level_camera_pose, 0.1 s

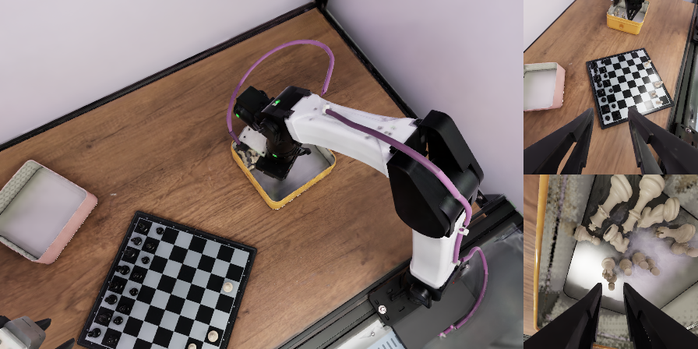R 47 715 278, 1 100 -1, 47 0 88, 27. L -295 547 -54, 38 75 55, 83 -1 -56, 43. Camera 750, 1 94 34, 100 -2 0
R512679320501600499547500588027 L426637236538575555583499444043

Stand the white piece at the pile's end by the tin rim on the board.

R512680319500600499547501588028 L426637236538575555583498444043
